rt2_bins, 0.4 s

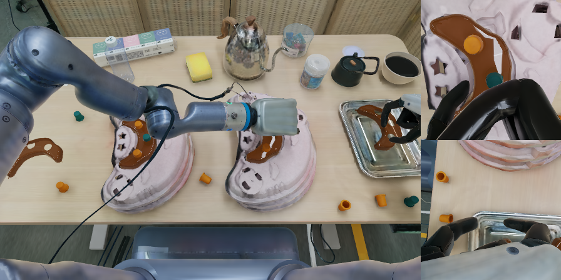R 359 -402 151, -8 41 -91, 99 12 -3, 34, tips 2 97 116, -10 124 142, -19 80 94, -33 81 77, -49 81 65. L 383 -141 119, 11 -7 -99, -3 -100 7, 50, tips 17 89 121, 36 130 140, 34 77 90, 45 78 69, 61 79 61. Camera 4 4 700, 52 1 -86, 1 -100 -1

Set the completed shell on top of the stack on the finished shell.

0 148 182 100 126 127 127 151 128 128 128 128 128 128 128 128 128 128 128 128 128 128 128 129 144 146 136 154 180 108 128 128 128 128 128 128 128 128 128 128 128 128 128 128 128
